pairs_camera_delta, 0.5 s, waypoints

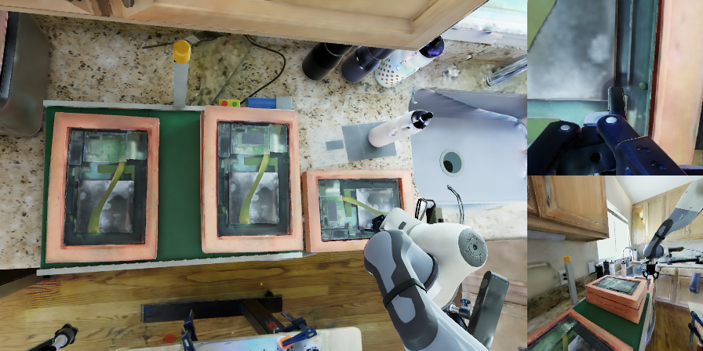R 289 176 955, -25 14 96, 5 99 -13, 53. Camera 934, 24 -13 -96

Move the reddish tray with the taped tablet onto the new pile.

position x=-5 y=+12 z=+20 rotation rx=+0.2 ry=-0.1 rz=+0.2 grip=+1
